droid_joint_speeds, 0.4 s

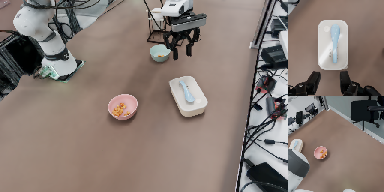R joints 15 25 -9 -94 -5 123 62, 691 55 211, 9 -12 -99, -79 -62 0, 39. Camera 882 -599 742, -35 56 -75, 91 41 -12

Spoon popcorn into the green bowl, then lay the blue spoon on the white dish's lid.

[-0.01, 0.00, 0.00, 0.00, 0.00, 0.00, 0.00, 0.38]
